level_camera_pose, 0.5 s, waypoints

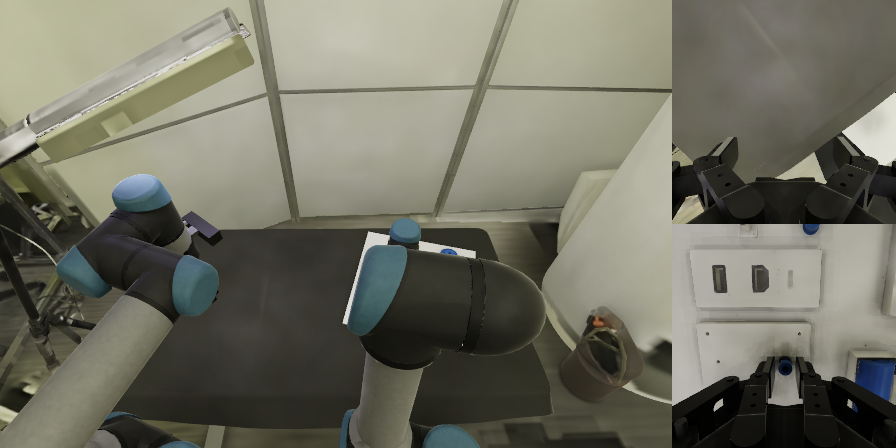R 160 928 586, 0 100 0, 96 0 -26, 20. L -317 650 429, 2 100 2, 78 0 -62, 85. Camera 970, -2 72 69, 100 2 0
R540732397500600500596500474020 L421663357502600502578500438085

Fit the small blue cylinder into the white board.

R540727397500600500596500474025
